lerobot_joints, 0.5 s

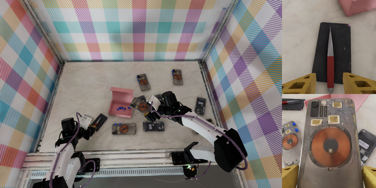R joints 28 71 39 -13 -24 -19, 264 -89 137, 38 66 -65, 85 -52 -3, 72. L joints 9 47 11 -18 26 31, 217 264 48, 59 -35 -72, -52 -86 0, 31. Camera -123 7 965, 51 -6 -86, -8 -100 2
{"right_j1.pos": 28.1, "right_j2.pos": 70.8, "right_j3.pos": 38.7, "right_j4.pos": -12.5, "right_j5.pos": -23.6, "right_j6.pos": -19.1, "right_grip.pos": 78, "left_j1.pos": 8.7, "left_j2.pos": 46.5, "left_j3.pos": 11.4, "left_j4.pos": -17.6, "left_j5.pos": 26.2, "left_j6.pos": 31.1, "left_grip.pos": 33}

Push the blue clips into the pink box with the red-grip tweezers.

{"right_j1.pos": 12.3, "right_j2.pos": 63.4, "right_j3.pos": 33.0, "right_j4.pos": -17.8, "right_j5.pos": -21.9, "right_j6.pos": -17.7, "right_grip.pos": 60, "left_j1.pos": 11.5, "left_j2.pos": 44.1, "left_j3.pos": 14.5, "left_j4.pos": -25.5, "left_j5.pos": 29.8, "left_j6.pos": 34.9, "left_grip.pos": 34}
